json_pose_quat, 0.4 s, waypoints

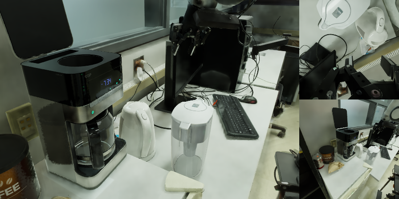R 569 -241 464, 32 -19 -93, 72 68 11, 58. Camera 407 512 654, 31 -84 -44, -94 -35 0
{"arm": {"position": [0.569, -0.241, 0.464], "rotation": [0.186, 0.399, 0.898, -0.021], "gripper": 0.058}}

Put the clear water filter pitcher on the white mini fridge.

{"arm": {"position": [0.510, -0.312, 0.376], "rotation": [0.049, 0.622, 0.781, -0.034]}}
